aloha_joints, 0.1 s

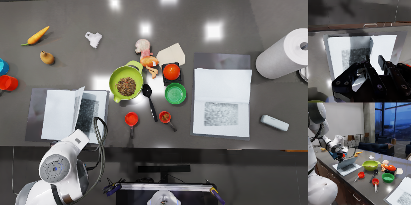R joints 19 -4 29 -140 37 157 19, 374 423 160, 11 43 -89, 4 90 44, 29. Camera 448 -16 867, 13 6 -99, -4 -100 -6
[0.326, -0.078, 0.500, -2.442, 0.654, 2.732, 0.336, 0.33]

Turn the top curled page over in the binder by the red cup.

[0.307, -0.004, 0.564, -2.327, 0.251, 2.720, 0.742, 0.27]
